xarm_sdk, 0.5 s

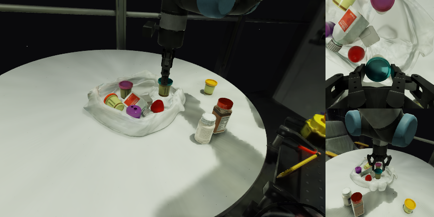R 604 -36 111, 0 0 -100, 50 -86 0, 46. Camera 299 457 383, 42 -70 -57, -80 -58 12
arm.set_servo_cartesian([604.0, -35.8, 110.9, -180.0, 0.0, 30.2])
arm.set_gripper_position(458)

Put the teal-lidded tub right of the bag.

arm.set_servo_cartesian([643.0, -155.4, 127.0, -180.1, -0.2, 30.3])
arm.set_gripper_position(57)
